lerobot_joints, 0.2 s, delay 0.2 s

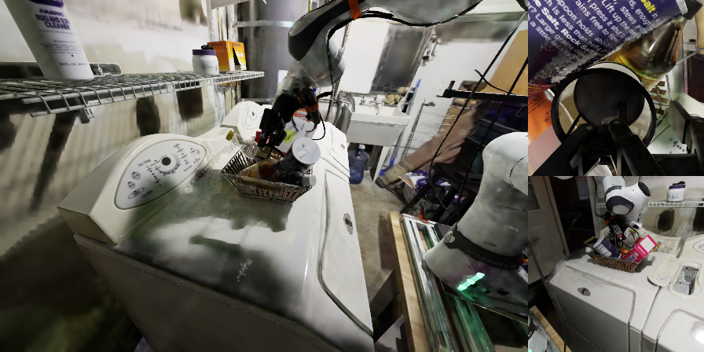R joints 7 8 -17 -116 51 113 -24, 591 64 145, 12 68 -73, 13 71 69, 40. Camera 380 529 356, 35 -78 -52, -90 -43 5
{"j1.pos": 7.2, "j2.pos": 7.8, "j3.pos": -17.0, "j4.pos": -115.6, "j5.pos": 51.0, "j6.pos": 113.0, "j7.pos": -24.2, "grip.pos": 47}

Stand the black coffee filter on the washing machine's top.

{"j1.pos": 7.2, "j2.pos": 7.8, "j3.pos": -16.9, "j4.pos": -115.8, "j5.pos": 51.2, "j6.pos": 113.5, "j7.pos": -24.0, "grip.pos": 0}
